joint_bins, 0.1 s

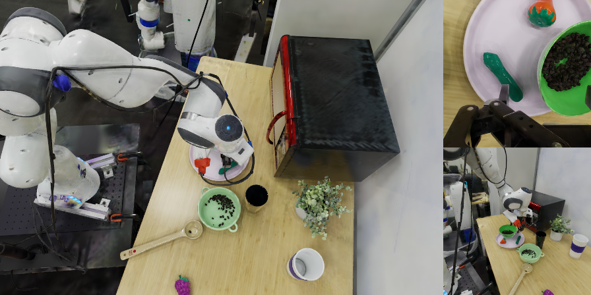R joints 3 14 -1 -129 30 141 -23, 538 69 127, 0 31 -95, 0 95 31, 84. Camera 491 -404 1056, 4 46 -89, 100 -7 1

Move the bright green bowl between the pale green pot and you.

128 133 129 129 130 132 127 128
